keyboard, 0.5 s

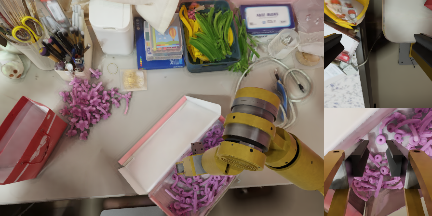R 126 694 30, -1 100 0, 99 1 16, 25. L -530 623 -25, 0 100 -3, 100 0 3, 91. Camera 774, 6 96 28, 100 -6 0

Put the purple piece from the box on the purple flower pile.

R> d3 f47 x1
